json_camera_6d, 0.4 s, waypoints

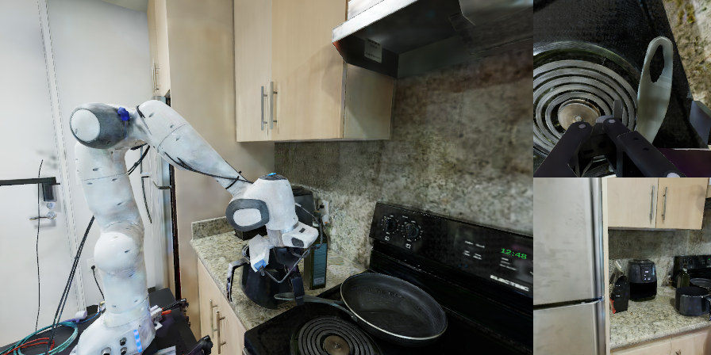R 86 330 621, 20 96 17, -11 -15 98, 64. Camera 558, 0 -99 -14
{"arm": {"position": [0.086, 0.330, 0.621], "rotation": [-0.974, 0.217, -0.072, -0.106, -0.154, 0.982], "gripper": 0.064}}

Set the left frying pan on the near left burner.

{"arm": {"position": [0.095, 0.351, 0.621], "rotation": [-0.971, 0.225, -0.077, -0.111, -0.143, 0.983], "gripper": 0.053}}
